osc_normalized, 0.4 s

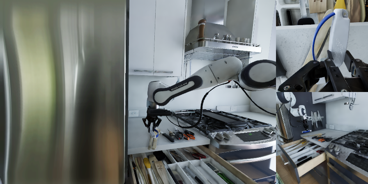R 601 394 98, 7 1 -100, 14 99 2, 27. Camera -83 714 437, 95 -30 -9, -30 -95 2

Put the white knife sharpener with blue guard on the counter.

[0.176, 0.199, -0.100, -0.003, 0.003, -0.005, 1.00]
